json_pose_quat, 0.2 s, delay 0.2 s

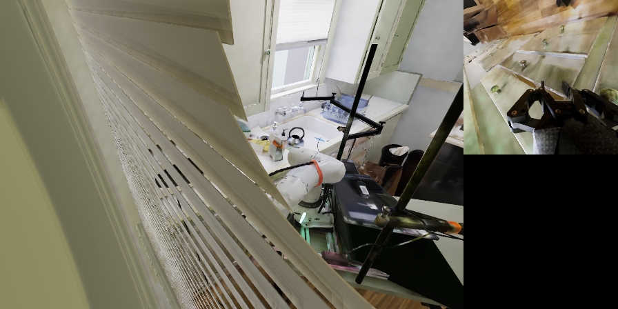R 255 -183 -238, -11 -78 -61, 72 36 -59, 49. Camera 178 866 938, 20 -81 -56, -97 -24 0
{"arm": {"position": [0.255, -0.183, -0.238], "rotation": [0.129, 0.377, 0.814, -0.422], "gripper": 0.049}}

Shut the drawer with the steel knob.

{"arm": {"position": [0.262, -0.197, -0.241], "rotation": [0.144, 0.364, 0.818, -0.422], "gripper": 0.050}}
